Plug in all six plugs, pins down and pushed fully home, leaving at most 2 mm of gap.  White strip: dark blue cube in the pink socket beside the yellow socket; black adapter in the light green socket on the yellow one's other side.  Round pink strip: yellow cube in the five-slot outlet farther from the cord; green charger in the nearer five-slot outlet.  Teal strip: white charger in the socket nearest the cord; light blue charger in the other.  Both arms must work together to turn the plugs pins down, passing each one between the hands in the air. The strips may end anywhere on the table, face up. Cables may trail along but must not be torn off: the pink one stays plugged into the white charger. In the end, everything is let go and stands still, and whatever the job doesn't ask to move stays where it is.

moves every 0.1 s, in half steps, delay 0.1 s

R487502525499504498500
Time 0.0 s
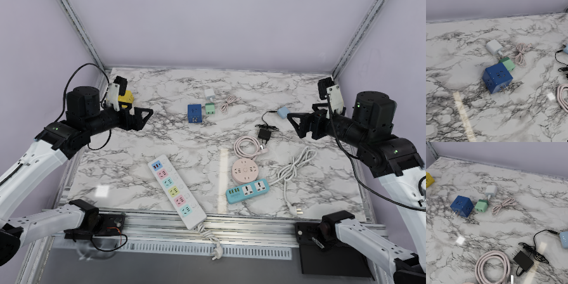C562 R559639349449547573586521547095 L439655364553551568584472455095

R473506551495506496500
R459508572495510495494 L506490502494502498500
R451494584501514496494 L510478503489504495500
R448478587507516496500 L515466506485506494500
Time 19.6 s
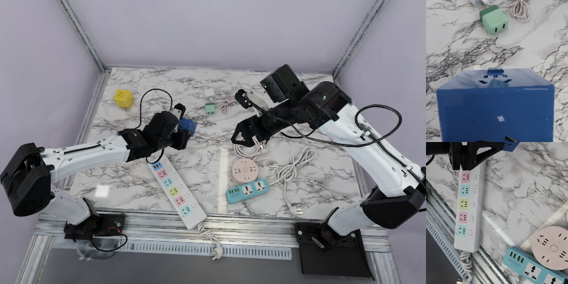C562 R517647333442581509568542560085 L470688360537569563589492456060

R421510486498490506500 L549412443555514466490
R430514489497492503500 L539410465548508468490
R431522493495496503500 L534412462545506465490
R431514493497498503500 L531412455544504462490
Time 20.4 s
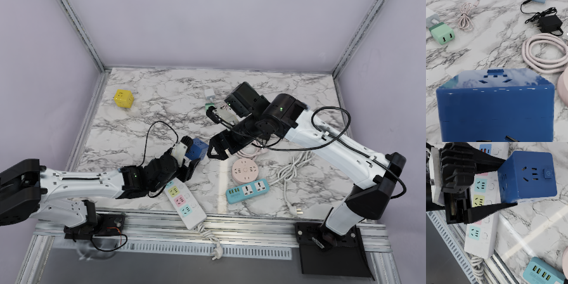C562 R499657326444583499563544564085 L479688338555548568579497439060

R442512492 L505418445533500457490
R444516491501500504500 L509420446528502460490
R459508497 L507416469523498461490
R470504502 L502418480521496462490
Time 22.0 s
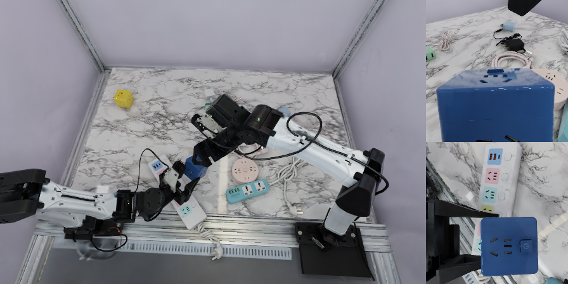C562 R489663325443582499562545564085 L480685321566528570574495433060

R494506498 L496444501508496477490
R496504499 L496448501506496479490
L500460500505498483490
L502476499503500488490
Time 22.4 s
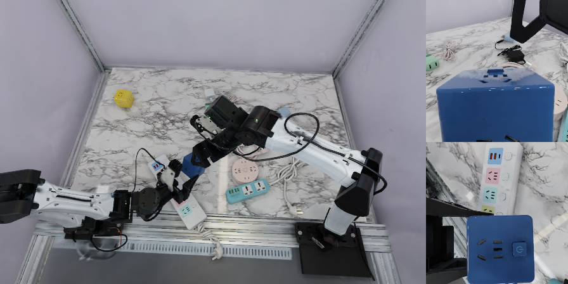C562 R488664324443582499563545564085 L479680321566521572574492434060

L502492499
hold
L502504499
L502506499
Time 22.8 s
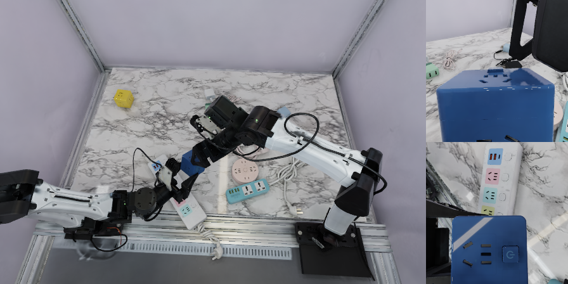C562 R488664324443582499563545564085 L479677321567517572574489434060

L502508499
L502506499
L502506499
L502506499
L502506499
L502506499
L502506499
L501504498
hold
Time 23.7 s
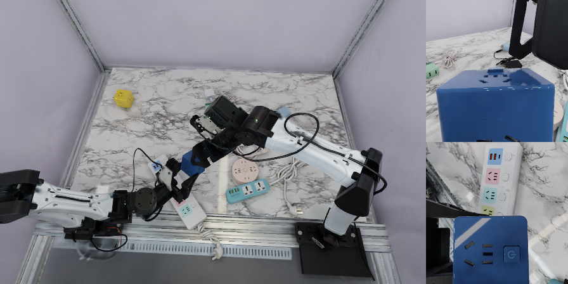C562 R488664324443582499563545564085 L479677321567517572574489434060

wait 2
R490508491497496497500
R478516483494494492500
R469526485494494492500
R467524491494494492500
R480514498497496497500
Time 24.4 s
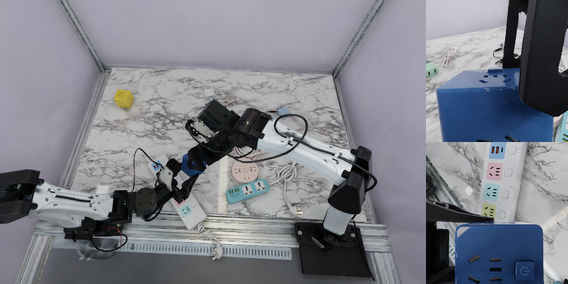C562 R484669322446584495562544565085 L479678321567518572574490433060

R484502504498498499500
R487496503
R485496502498500499500
R485498502
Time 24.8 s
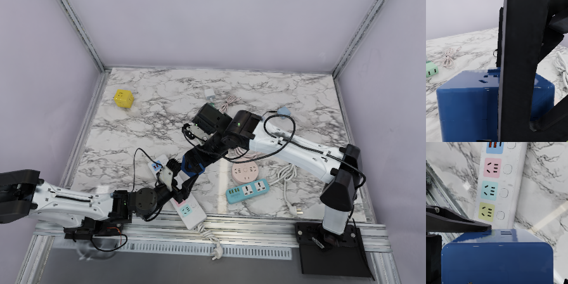C562 R482673322448585493563543564085 L479678321567518572574490433060

R487500503
R491502502498500499500
R493500504
R493498504
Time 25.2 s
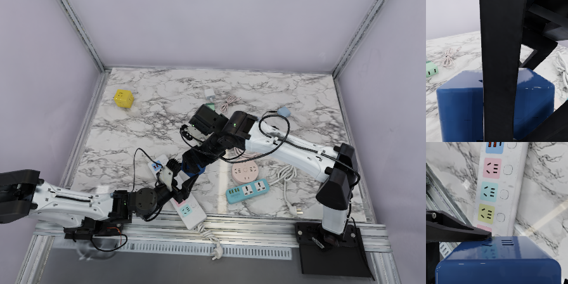C562 R481674322449586493563543564085 L479678321567518572574490433060

R493494504
R495488503
R495486503
R495488503
R495486503
R495486503
R495488503
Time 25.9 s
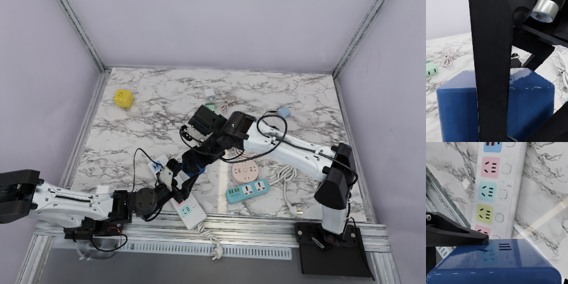C562 R481675323449586492564543564085 L479678321567518572574490433060

R498494501
hold
hold
R502504499
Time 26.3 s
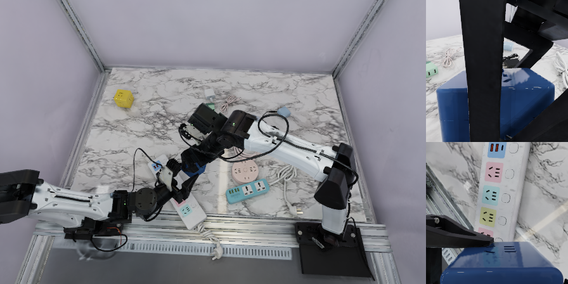C562 R480674323448585493563543564085 L479678321567518572574490433060

hold
hold
hold
R502502499499500498460
R502502499499498498460
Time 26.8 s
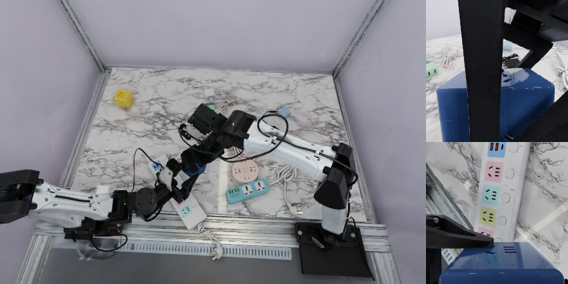C562 R480674323448585493563544564077 L479678321567518572574490433060

R502500501499500498460
R499498498500498500460
R499498498499498502460
R499500498499498502460
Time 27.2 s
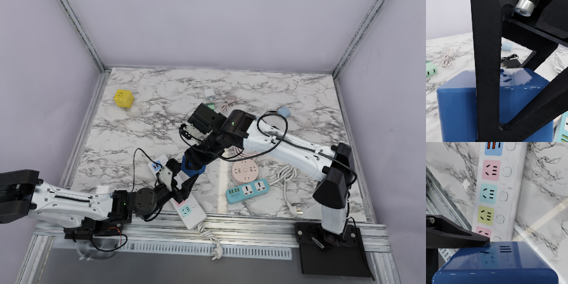C562 R480674323450586493564543564059 L479678321567518572574489433060

L499502502500498500522
L499502502500498500522
L499502502500498500521
hold
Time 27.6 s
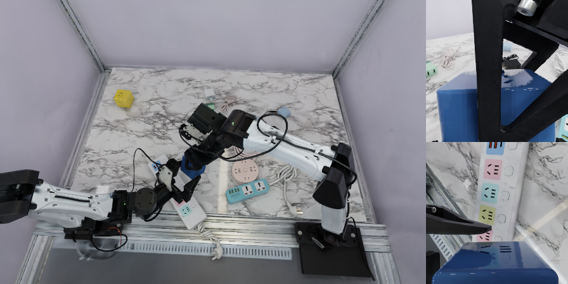C562 R480674323449586492563544564059 L479677321567518572574489433080

hold
hold
hold
L498502499
L497502497500502500500
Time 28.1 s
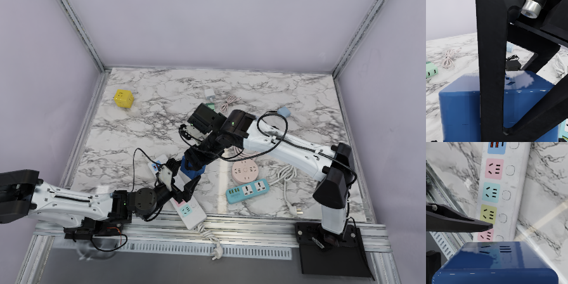C562 R480674323449586491563544564059 L479677321567517572574489434080

L493498490
L488496484501506498500
R499496504 L480494474501508496500
R499496504 L471492471500510494500
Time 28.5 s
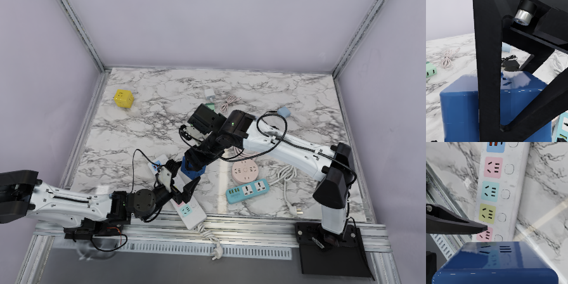C562 R480675322449586491563544564059 L478677319568517571573488433080

R512488518504504501490 L470488467500514492500
R523480529504504501490 L467486468501516490500
R541468545507506504490 L493486490505514491500
R558456560509510505490 L516486511510516494500
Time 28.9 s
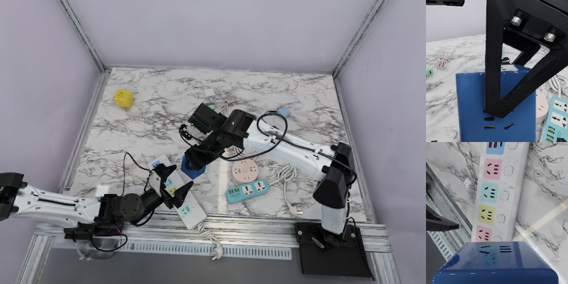C562 R481675324449586492563544564059 L473675315572513568569485430080

R570444561509510507490 L539486525513516497500
R558444539509506507490 L533488524511514499500
R560438529509504507490 L539478525514514496491
R563440526509504507490 L545468531514514494491
